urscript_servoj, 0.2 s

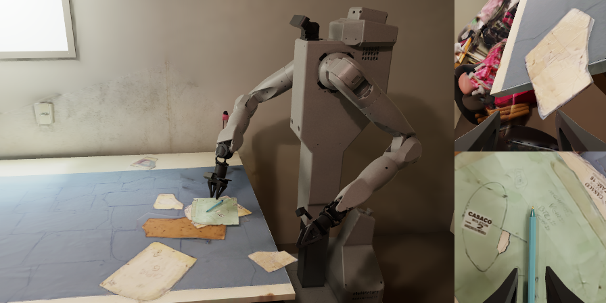R joints -52 -23 90 87 -77 -46 -23, 529 115 63, 26 34 -90, 78 -62 -1, 24. L joints -47 1 25 -108 -25 2 -8, 235 521 51, 80 50 -34, 13 -69 -71, 50. Torso joints -198. Base. Head 0 60. Camera 644 1764 884, -10 -93 -34, -99 10 0
servoj([-0.9155, -0.4080, 1.5676, 1.5159, -1.3482, -0.8030, -0.4084]) # right
rq_move(186) # right
servoj([-0.8251, 0.0246, 0.4353, -1.8867, -0.4436, 0.0276, -0.1313]) # left
rq_move(114) # left
set_torso([-0.198])
set_base([0.000, 0.000, 0.0000])
set_head([-0.0005, 1.0476])

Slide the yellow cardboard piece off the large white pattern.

servoj([-0.9173, -0.4080, 1.5676, 1.5159, -1.3501, -0.7932, -0.4094]) # right
rq_move(182) # right
rq_move(113) # left
